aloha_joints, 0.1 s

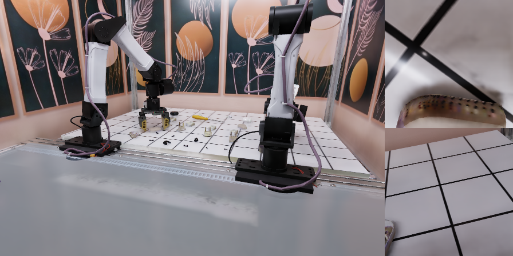R joints -1 90 12 65 7 8, 363 -342 110, 96 -17 -22, -19 -98 -10, 93. L joints -23 99 53 -44 0 -65, 254 195 16, 0 -1 -100, 66 -75 1, 73. Camera -599 -283 295, 91 32 -28, 33 -94 0
[-0.402, 1.722, 0.934, -0.773, 0.006, -1.130, 0.79, -0.025, 1.566, 0.210, 1.136, 0.128, 0.144, 1.00]

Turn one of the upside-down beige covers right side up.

[-0.399, 1.727, 0.929, -0.772, 0.006, -1.116, 0.78, -0.025, 1.566, 0.210, 1.136, 0.128, 0.144, 1.00]
